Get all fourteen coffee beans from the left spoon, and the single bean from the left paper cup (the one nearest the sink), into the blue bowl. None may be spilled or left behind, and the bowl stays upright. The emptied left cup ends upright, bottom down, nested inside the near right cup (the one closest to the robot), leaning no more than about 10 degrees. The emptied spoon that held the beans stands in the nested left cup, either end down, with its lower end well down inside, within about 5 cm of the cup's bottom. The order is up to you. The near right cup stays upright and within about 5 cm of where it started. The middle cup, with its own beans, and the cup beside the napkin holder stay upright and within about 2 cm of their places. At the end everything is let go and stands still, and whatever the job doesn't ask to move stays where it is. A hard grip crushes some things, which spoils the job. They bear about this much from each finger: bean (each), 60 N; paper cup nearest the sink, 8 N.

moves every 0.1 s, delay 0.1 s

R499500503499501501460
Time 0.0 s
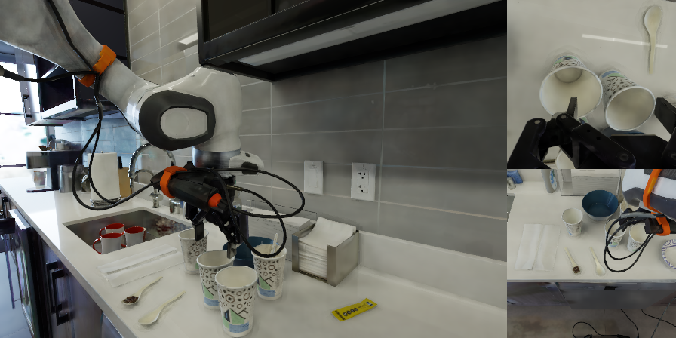C507 R479561381491598520419482556084e399453296

R499499506499503502460
R497499514497507504460
R495497523495510506460
R493495535492515509465
R492494543490518511474
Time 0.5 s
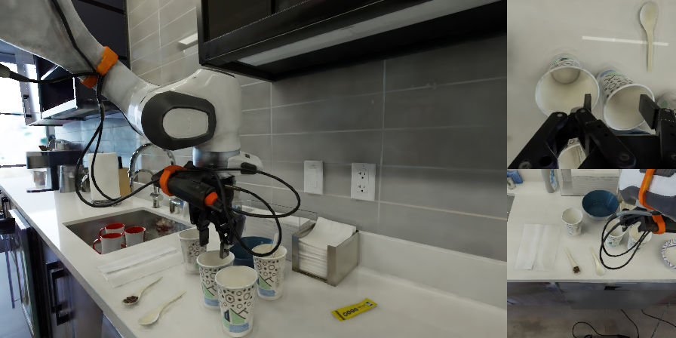C507 R478561384490598518423481561050e401453298

R492494549488521513483
R492495552488522514492
R493496554487523515500
R493496554487523515500
R494495554487523515500
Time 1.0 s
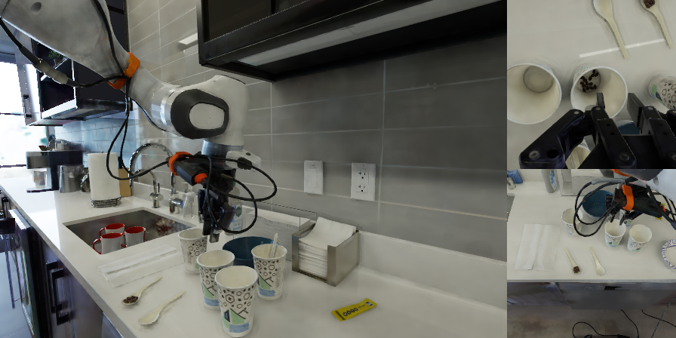C507 R474560398482598510441481579029e407454309

R493494554487523515500
R493494554487523515500
R493493555487524515500
R493493555487524515500
R493493555487523515500
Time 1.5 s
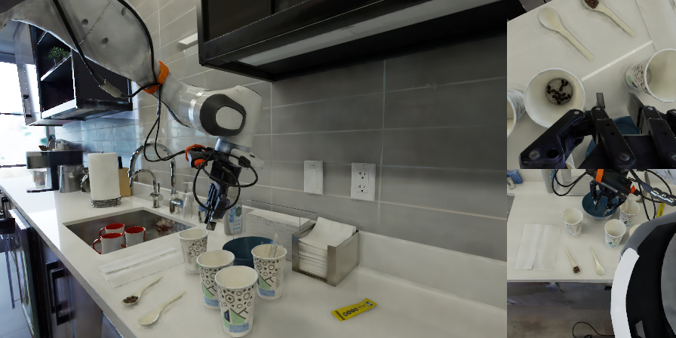C507 R469558417466594503472487595029e418460327

R493493555487523515500
R493493553487522514500
R496494541490516511500
R496494537490514510500
R496493533491514509500
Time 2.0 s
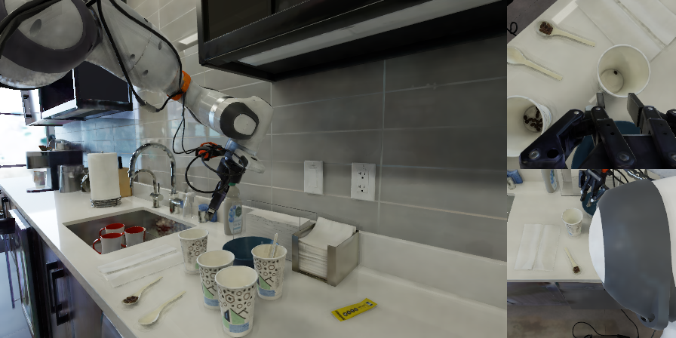C507 R466557434453588502498497600029e427470340

R496492531492513509500
R497492525494510507500
R497493521494509506500
R497493518495508506500
R496493517495507505500
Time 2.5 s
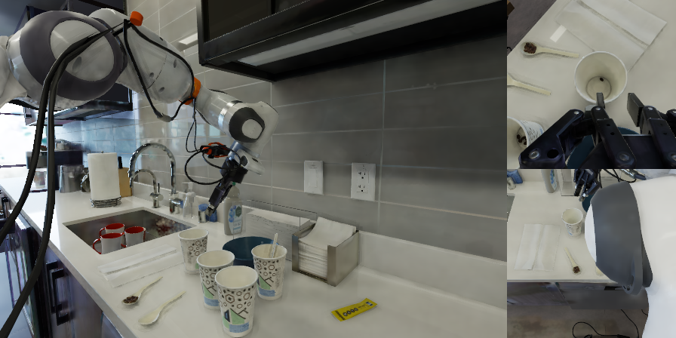C507 R465557442447585502512505599029e431476347

R496493516496506505500
R496493515496506505500
R496494514496506505500
R496494513496506505500
R497494510497504504500
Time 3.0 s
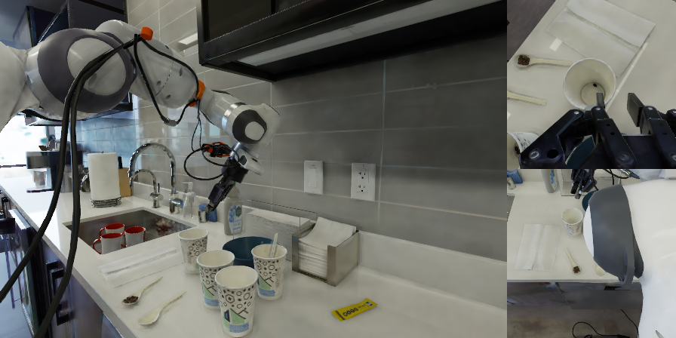C507 R464556446444583503518509598029e433480350

R497494507497503503500
R498494505498502503500
R497494504498501503500
R497494503498501503500
R497494503498501502500
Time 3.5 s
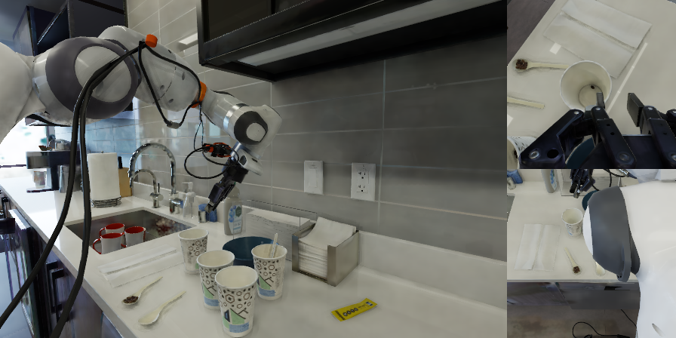C507 R464556448443582503520510597029e434482351

R499495502
R500497502
hold
hold
hold
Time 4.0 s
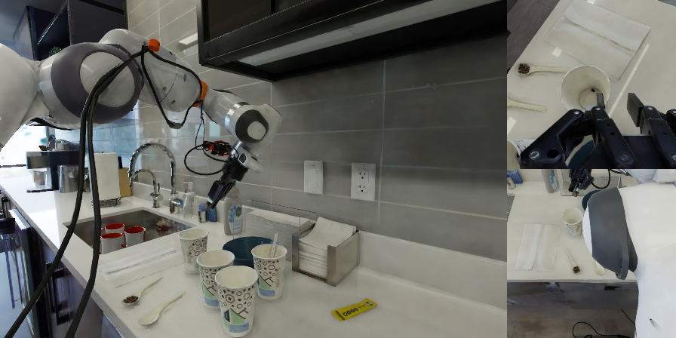C507 R463555449442581502521512597029e434483352

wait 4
R497502499501500501500
R494505500501500502500
R487513500501501504500
R481520501502501506500
R476529502502501508500
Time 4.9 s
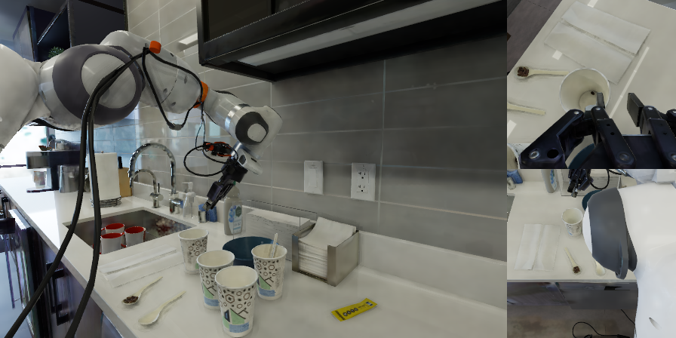C507 R462556449439580502521513597029e434484352

R474534503503501508500
R482528503504500506500
R486528501504500504500
R490526500504500503500
R493521499504500501500
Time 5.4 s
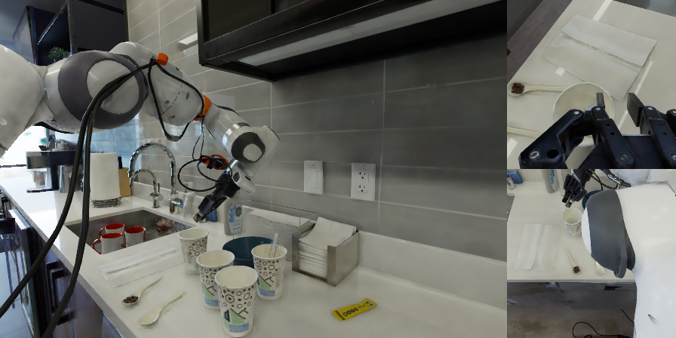C507 R454565450432573503521515597029e435485353

R495521499504500500495
R497520498504499499495
R498519498504499499500
R499515498504499499500
R500514499503499499500
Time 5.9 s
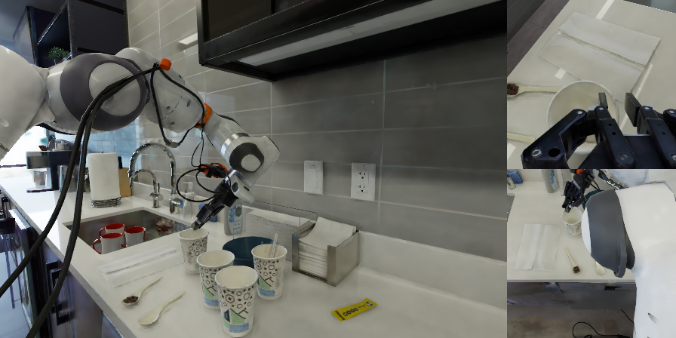C507 R452571450430572504521515597023e435485354

R500514499503499499500
R500515499503499498500
R501515499504499498500
R500515499504499498495
R500514499503499498495
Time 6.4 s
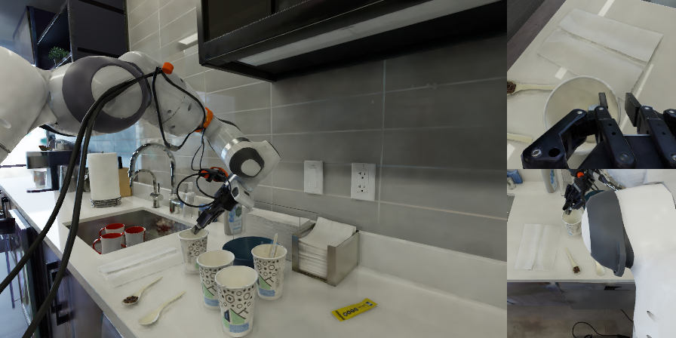C507 R452574449430571504521515597023e435486354

R500511499503499499491
R500509499503499498495
R500507499504499498500
R500506500504499498500
R500505499503499498500
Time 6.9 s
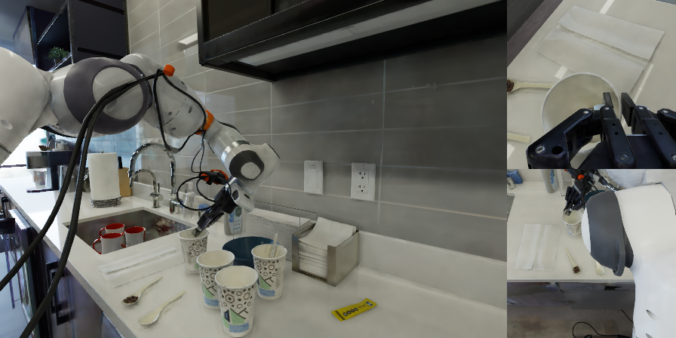C507 R452575449430571504521515597013e435487355

R500505499503499498500
R499504498
R499502498
R499499497
R499497498
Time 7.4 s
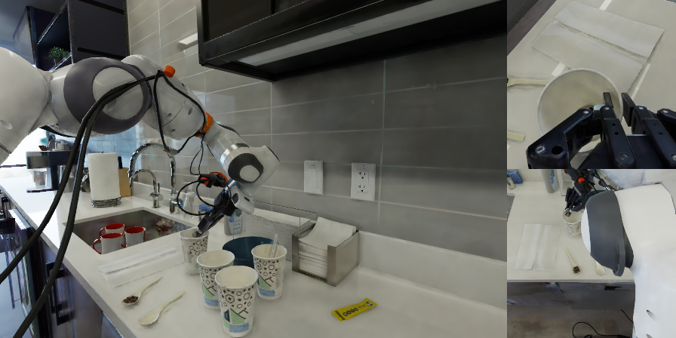C507 R452578450431572505520512597013e435486354

R499496498
R500497499
hold
hold
R501502500
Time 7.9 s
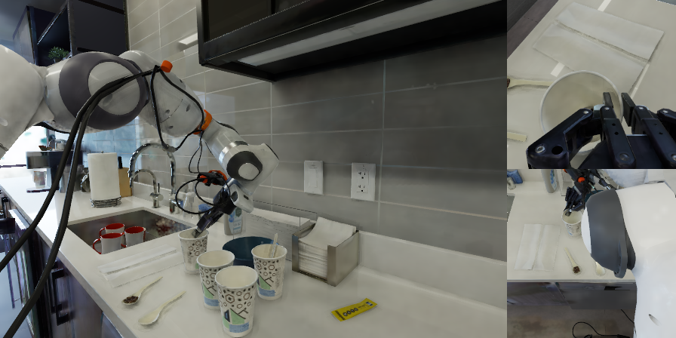C507 R452576449431572506520512597013e435485354

R501502500
hold
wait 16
R500500501500500500495
R500500500500500500495
hold
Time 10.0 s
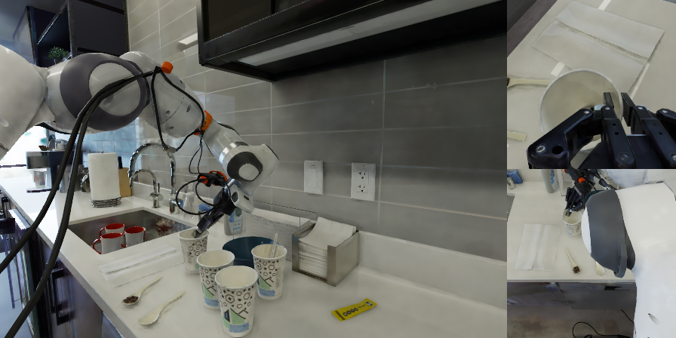C507 R452577449431572506520512597012e435485354

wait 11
R500496500
R499492500
R500483500
R501475500499500499500
R505465498498500496500
R508458496497500492500
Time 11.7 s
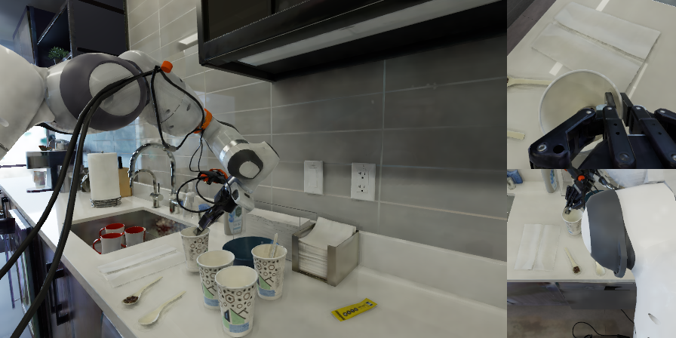C507 R453575450432573506521511597008e434485354

R513457496496499487500
R517458495495499483500
R520463496494498479500
R522467496494498477500
R524471498494498476500
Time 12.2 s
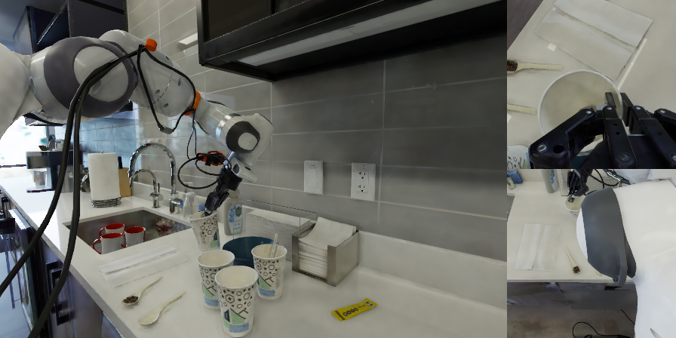C507 R461562450448585502521510597008e431481352

R526475499494499475500
R528480501495500474500
R528485502496500474500
R528490502496500474500
R528494501496499474500
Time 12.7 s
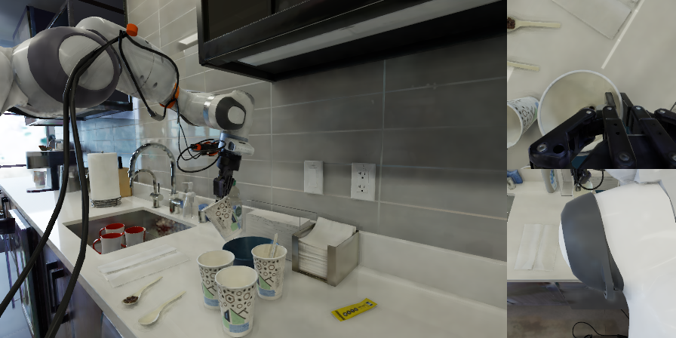C507 R472555450478597495522510597008e425478352

R528498500497499474500
R527500499497499475500
R526502497497500475500
R525502495497500475500
R524501495497499475500
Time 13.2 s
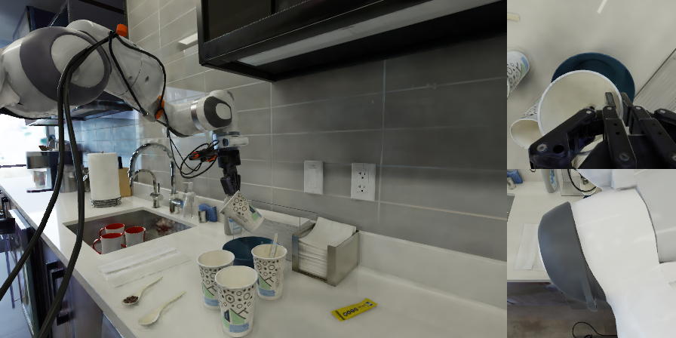C507 R485555453513599490523507597008e419477354

R522501494497499476500
R514500494498499483500
R512500494499499486500
R512500494499499487500
R513500494499499487500
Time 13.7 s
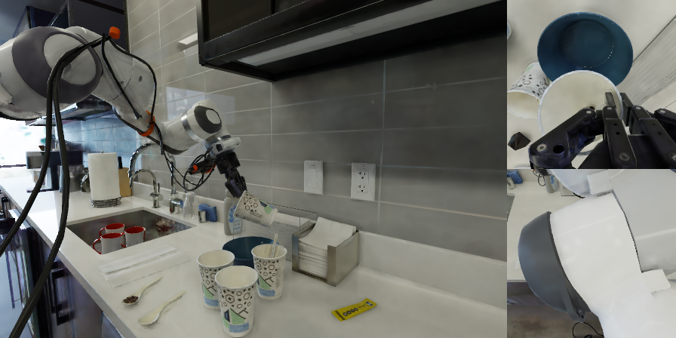C507 R494555453539591486524505597008e415477356

R508501494499499490500
R505502495499499492500
R505502496500499492500
R506502496500499492500
R505503497500499493500
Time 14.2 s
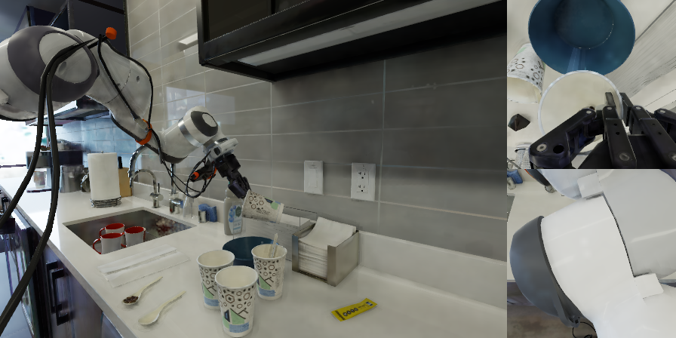C507 R498555453551584485524503597008e413477356

R504503497499500494500
R504503497499500495500
R502503498500499496500
R501504498
R499504498
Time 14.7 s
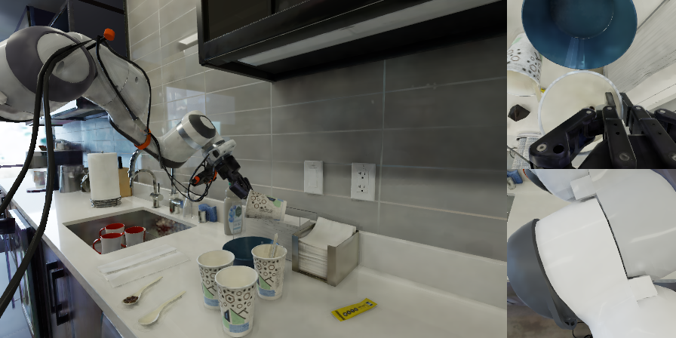C507 R500555452557580484524502597008e412477357

R499503498
R498503498
R498502498
R498502498
R498501498
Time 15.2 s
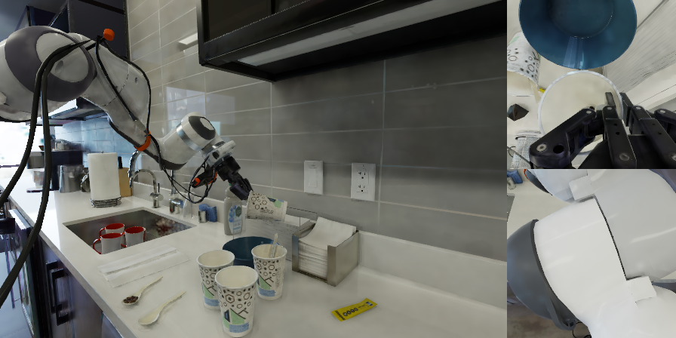C507 R501556452558580485523502597008e412477357

R498500498
R498498498
R499498498
R499498498
R499498498
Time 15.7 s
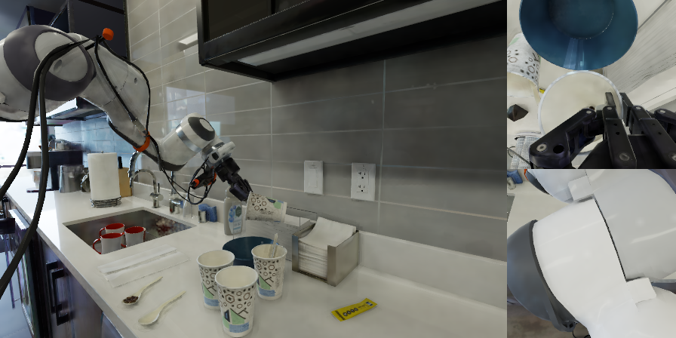C507 R500556452558580485523502597008e411477356

hold
hold
hold
hold
hold
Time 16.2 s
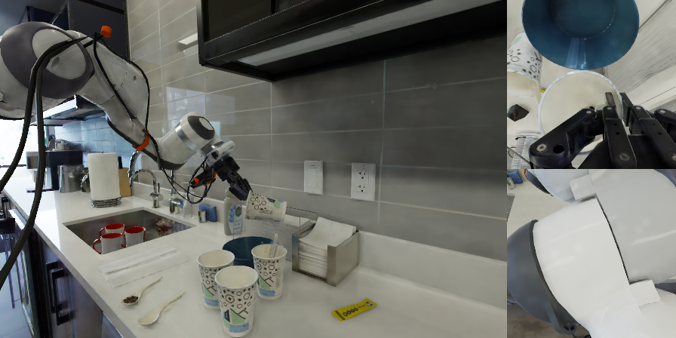C507 R500556452558580485523502597008e411476356

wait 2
R501501501499500498500
R502502500499500497500
R503505500499501492500
R505507499499501489500
R507510498498501483500
R509513497497500479500
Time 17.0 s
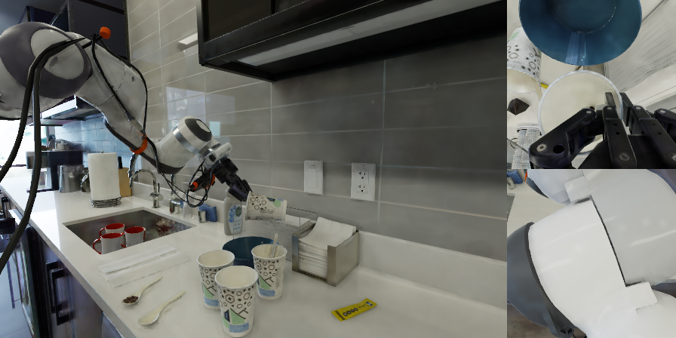C507 R501556451564575484523501597008e409476356

R510515497497500476500
R511517498497500474500
R511516499497500473500
R510514501497500473500
R509511502497500473500
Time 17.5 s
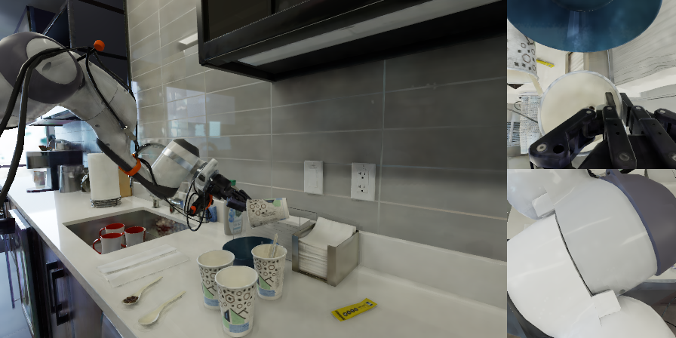C507 R503561449584552482522497597008e403479360

R507508502497501473500
R506504502497502475500
R505502502497502477500
R504499503497502482500
R505496504498502486500
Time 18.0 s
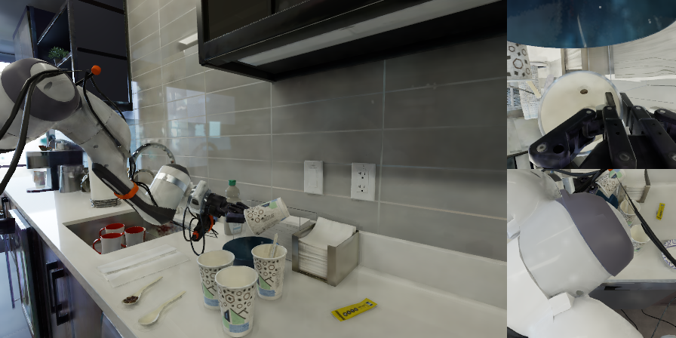C507 R504565448595526482520494598008e396487367

R505491505499502493500
R505488505500502497500
R505481505500501503500
R504477504500501508500
R502472501501501516500
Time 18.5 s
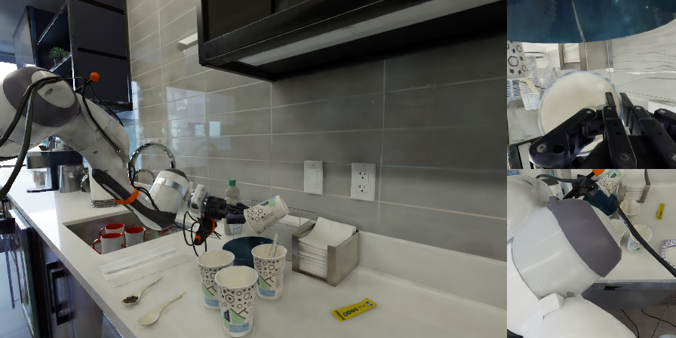C507 R505564449596521482520493598008e395489368

R501470499501501523500
R500470497502501528500
R498472495502500531500
R495477493502499532500
R493481491502498532500
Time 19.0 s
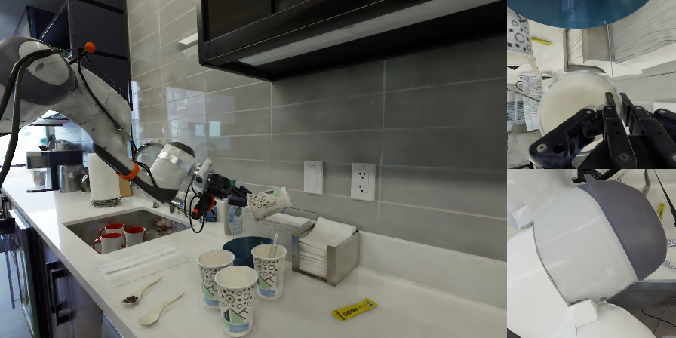C507 R505553448588544481524494597008e400479360

R491485489502498530500
R490488487502498528500
R488492480501498522500
R486495472500497516500
R484500463499498509500
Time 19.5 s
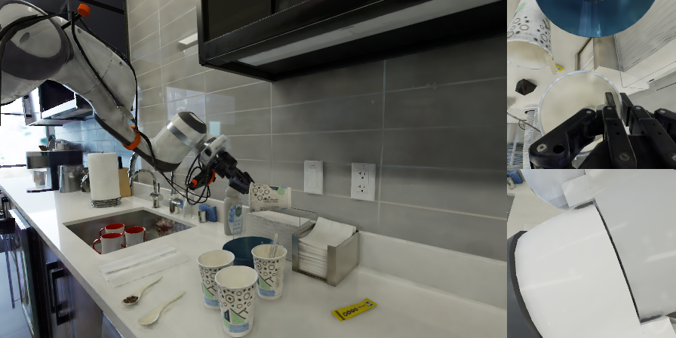C507 R504547443570569483525498597008e406470350

R481503457500499504500
R482503455501502503500
R483502455504504504500
R486500460507507509500
R490497465509509514500
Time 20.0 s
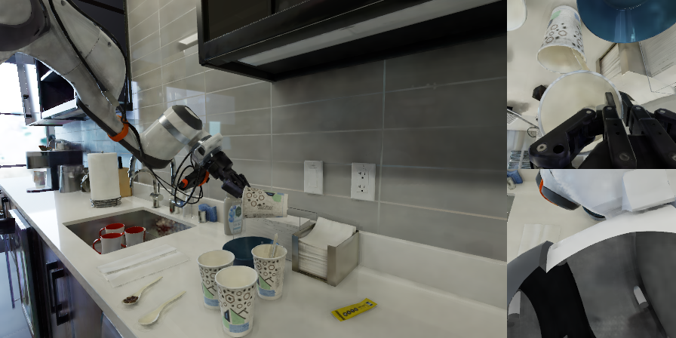C507 R500548430567572482527499596008e406463339

R493495470511511519500
R495495473512512522500
R497494475511511523500
R497494476511511524500
R496495476511511524500
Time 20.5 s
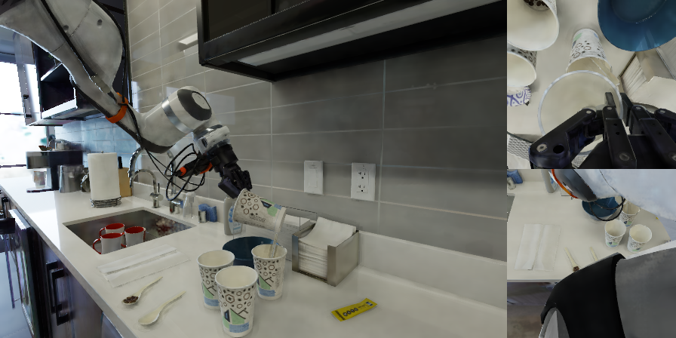C507 R497547419549586484542493591008e409459328

R495494476510511524500
R494494476510510524500
R493493477510510524500
R493492478510510524500
R494491478511510524500
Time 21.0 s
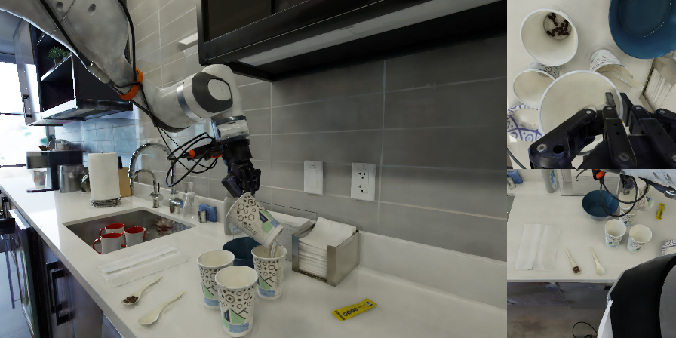C507 R497547409519598493559495580008e411457322

R494490480511510524500
R495489481511509524500
R495488482512509524500
R496487483512509524500
R497488484513507523500
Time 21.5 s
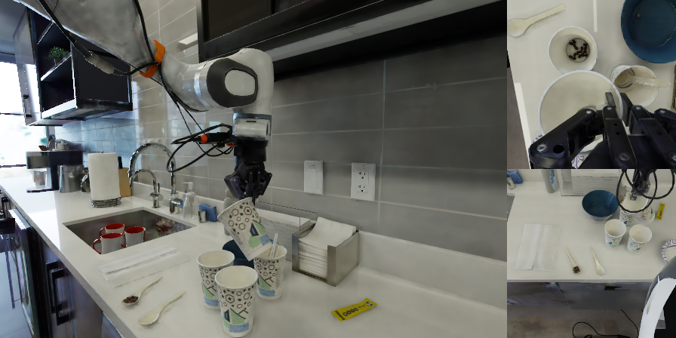C507 R496546400493600504571502570008e414456318

R497488484515506522500
R499489485517503521500
R499491486518501520500
R500493492514499515500
R501496494513498513500
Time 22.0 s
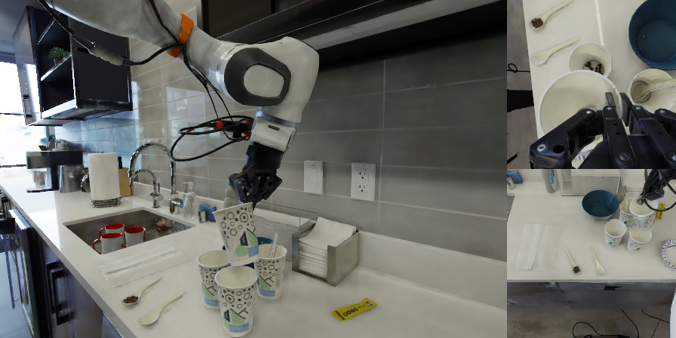C507 R494544391467591525576510564008e417456315

R500497497512498512500
R501498498512498511500
R503498498510498509500
R503497497510498508500
R503496498510498509500
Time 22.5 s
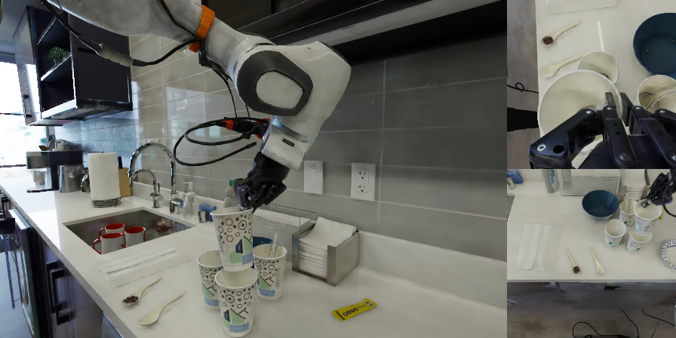C507 R494544388456582536575512565008e419457315

R503495498510498508500
R504496498509498507500
R505496500508498506500
R505495502506498504500
R505495504505498502500
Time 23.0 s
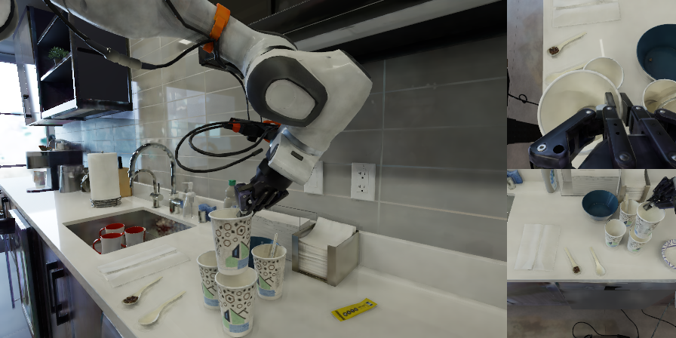C507 R493544385449575543574513566008e421458316

R506494505504498501500
R505494506504498501500
R505494505503498501500
R506495504502498501500
R506497502
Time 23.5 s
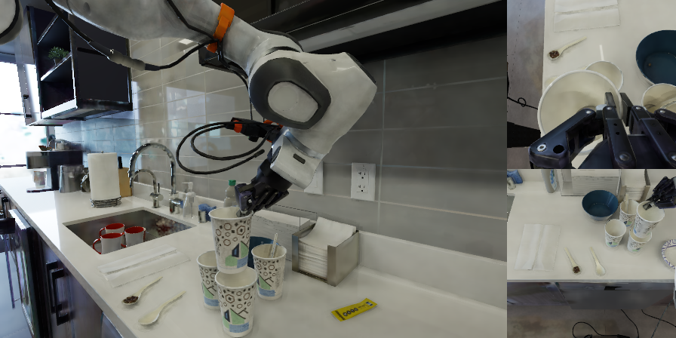C507 R493543386448573544573512567008e422458317

R505499501
R503500501
hold
hold
hold
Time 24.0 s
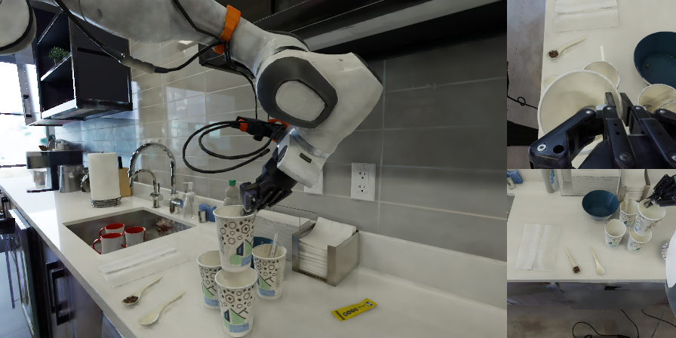C507 R495543387447572544572512568008e423459319

R498499499
R498499499
R498499499
R498499499
R498499499
R498499499
R498499499
R498499499
R498499500
R498499499
R498500499
R498500500
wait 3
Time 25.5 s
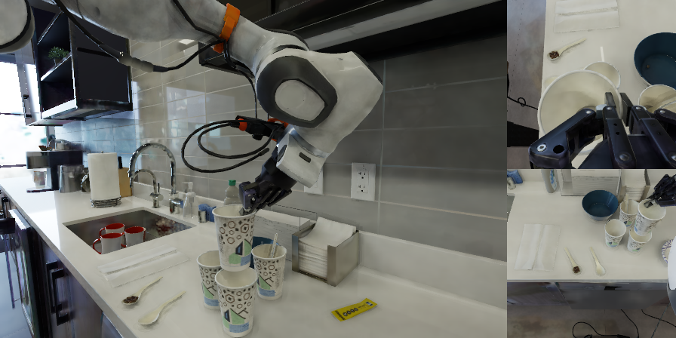C507 R494543386447572544572512568008e423459318

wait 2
R500503501
R500505501
R500512501
R501519501
R502530501
R504539502
R505545503
R507544505
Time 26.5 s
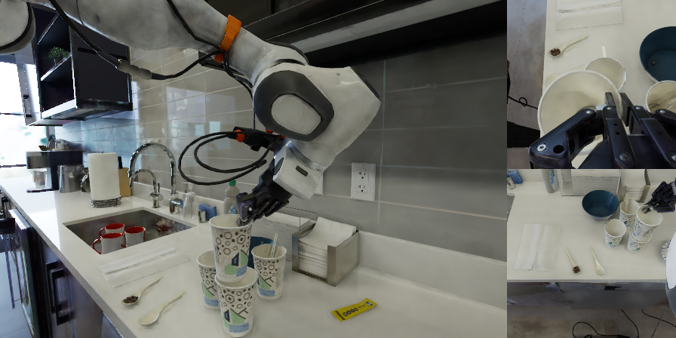C507 R493548385446572544573513568008e423459319

R508538505
R509532504
R509526503
R509522503
R509519503
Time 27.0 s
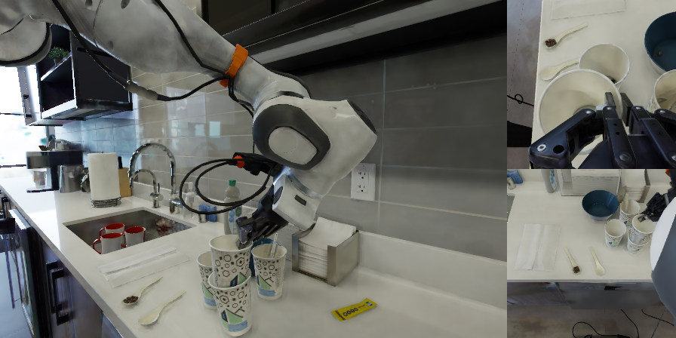C507 R492560386446572543572514568008e426461323

R509518503
R508518503
R508519502
R507517502
R507516502
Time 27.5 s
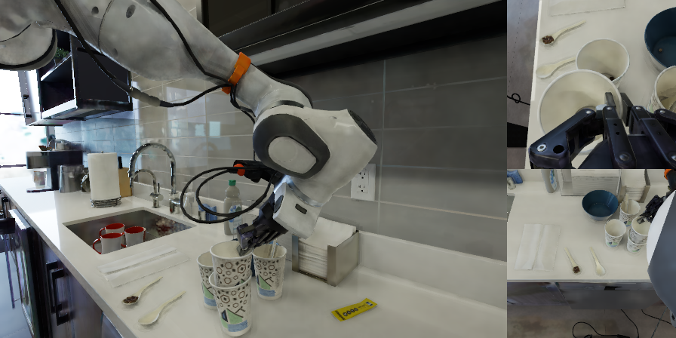C507 R493563386446572544572514568008e426462325

R507515502
R508513503501500498513
R508511503501500498513
R509509503501500498511
R509509503
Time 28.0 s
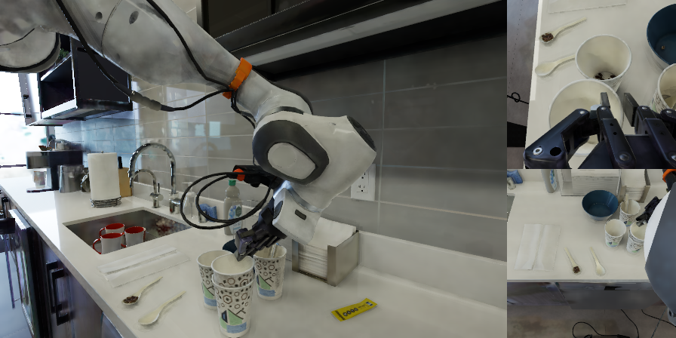C507 R492565386446572543572514568020e427463326

R509508503
R507508502
R506505502
R504502501
R503500501
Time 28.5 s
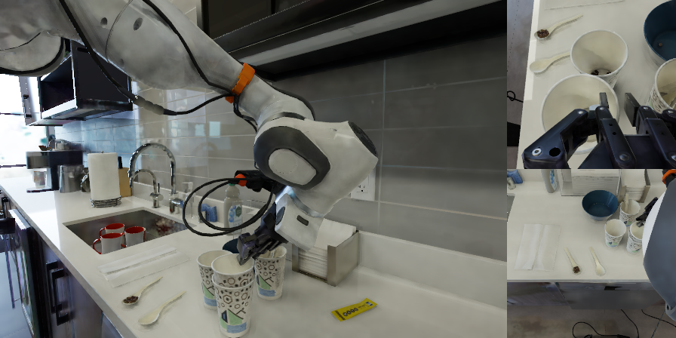C507 R494567386447572544573512568021e428463326

R502498501
R501498501
hold
hold
hold
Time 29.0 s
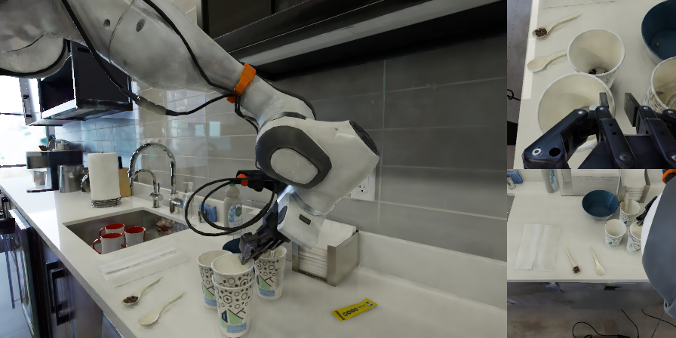C507 R495567387447573544572512568021e428464327

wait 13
R499495499
R499491499
R498483500500499500500
R497475501500498500500
R493469503501494499514
R489466503500491499514
R482472505500485498512
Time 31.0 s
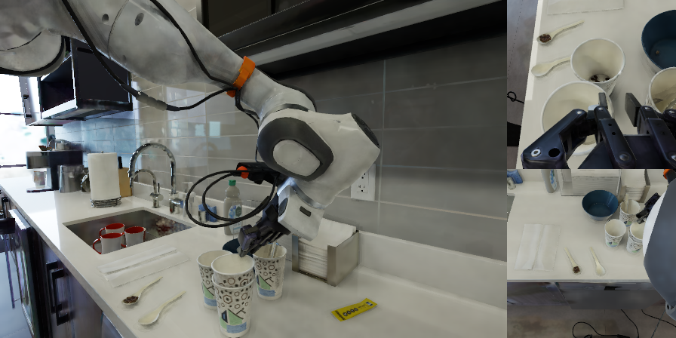C507 R494562388445571543570511570028e428463326

R477479508500480497500
R474488511501476497500
R472495512501473496500
R473499511502471496500
R475502511501471495500
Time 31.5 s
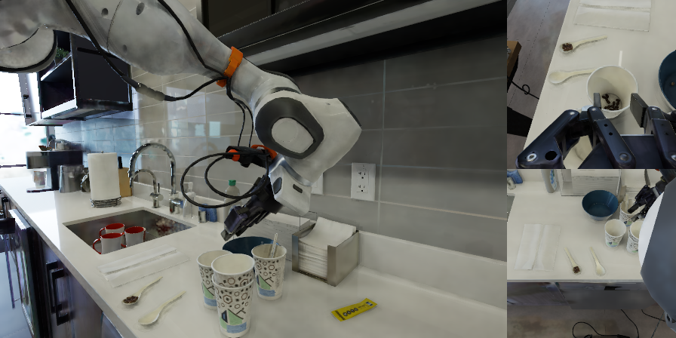C507 R484555392436571531552509585036e426463327

R477503511502470495500
R477504511502470495500
R478503511502470496500
R478503511502470496500
R479502511502470496500
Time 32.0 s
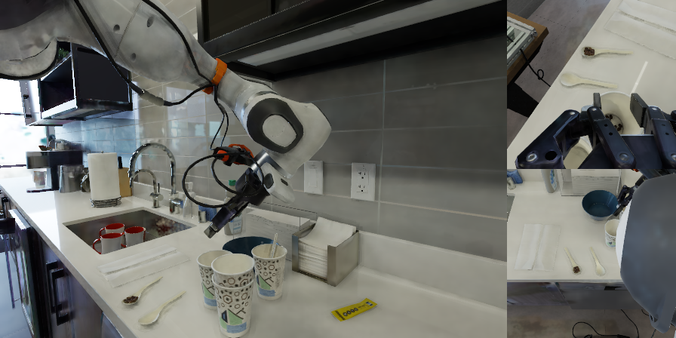C507 R473556397431572511521505598036e425464332

R479502511502470496500
R479502512502470496500
R479502512502470496500
R480505512502470495500
R480508513502470495500
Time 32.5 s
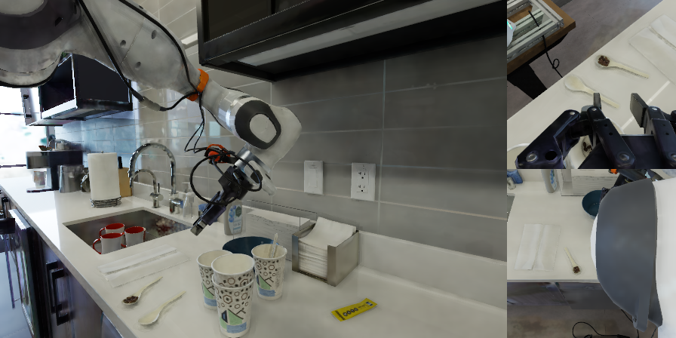C507 R463556402433573490487502599036e423467337

R480514513502470496500
R480519513502470496500
R480525513502469497500
R481529514503469496500
R482532515504470496500
